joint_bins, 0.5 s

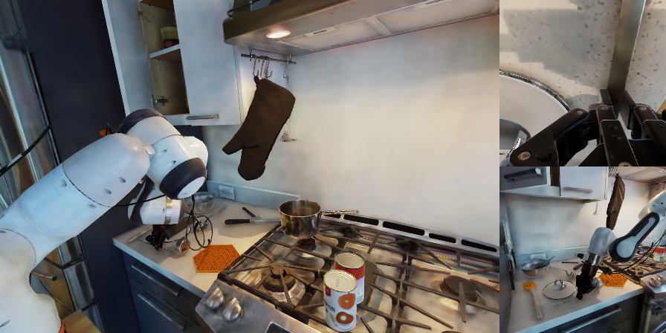R joints -34 57 58 -125 -56 155 -39, 456 344 19, -6 41 -91, -99 -13 1, 15. Camera -9 -575 573, 75 61 -25, 61 -79 -9

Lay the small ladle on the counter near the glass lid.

128 128 128 128 128 128 128 10
